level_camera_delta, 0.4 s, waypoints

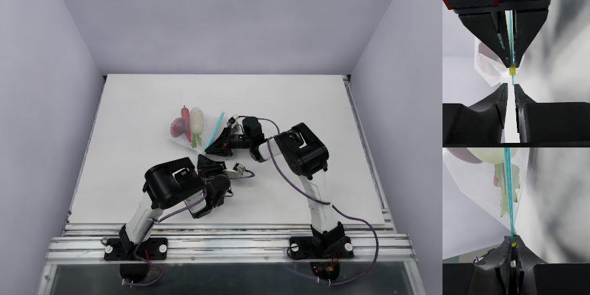R -47 922 527, -96 26 14, 25 96 -10, 7. L -69 921 489, -9 14 99, 21 97 -12, 10. Camera 967, 0 86 50, 100 0 0

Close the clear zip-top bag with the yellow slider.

R499497500500499501493 L501499501501500498490
